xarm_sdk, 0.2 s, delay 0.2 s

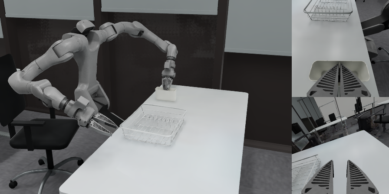R 405 -511 176, 89 12 -43, -4 -94 -33, 42. L 408 390 82, 2 -58 -82, -100 -3 0, 2. Camera 995 -1671 813, -32 88 -34, 94 34 0
right.set_servo_cartesian([405.1, -511.3, 176.0, -143.0, -57.1, -34.4])
right.set_gripper_position(300)
left.set_servo_cartesian([407.9, 390.4, 81.5, 179.9, -35.4, -88.0])
left.set_gripper_position(13)

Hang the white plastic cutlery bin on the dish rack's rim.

right.set_servo_cartesian([405.3, -511.2, 176.2, -142.9, -57.1, -34.5])
right.set_gripper_position(310)
left.set_servo_cartesian([409.1, 388.5, 94.0, 179.6, -35.1, -87.8])
left.set_gripper_position(0)
